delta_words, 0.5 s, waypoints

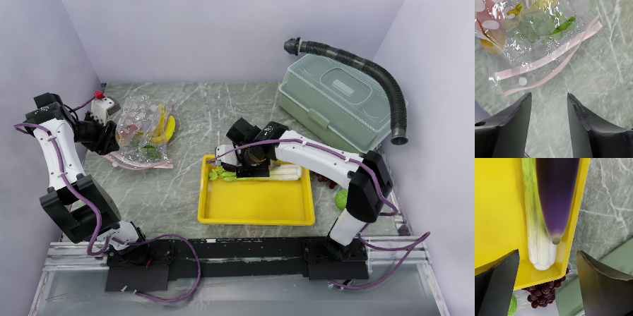R 81 802 458, -13 94 31, -6 -32 95, 62. L -371 736 486, 40 76 52, 80 -1 -60, 39. Camera 942, 1 86 51, 100 -1 0

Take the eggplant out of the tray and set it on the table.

R left 31 up 11 away 10 tipaway 5 cw 2 tipleft 3 close 1 L right 0 open 1
